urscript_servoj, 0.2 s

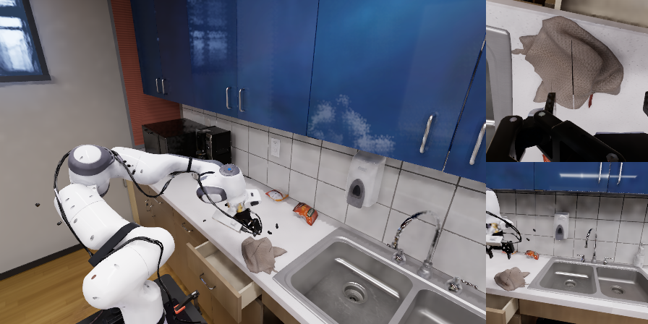R joints -71 -59 78 -149 81 122 -59, 470 57 366, 31 7 -95, -19 98 1, 87. Camera -136 -599 1048, 62 69 -38, 75 -67 0
servoj([-1.2345, -1.0321, 1.3670, -2.6031, 1.4108, 2.1222, -1.0272])
rq_move(1)

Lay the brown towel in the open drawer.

servoj([-1.2492, -1.0286, 1.3922, -2.5903, 1.4098, 2.1190, -1.0527])
